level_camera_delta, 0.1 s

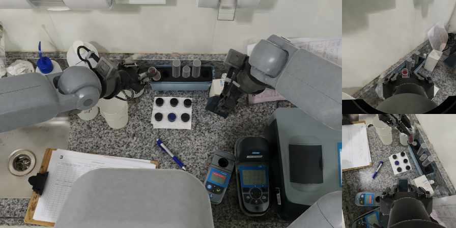R 131 1039 483, -27 96 10, 35 0 94, 39. L -53 1032 583, 55 63 55, 71 0 -71, 24. Camera 1183, 0 92 40, 100 0 0

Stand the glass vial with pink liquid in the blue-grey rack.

R498500500500500501490 L510502509500500500490
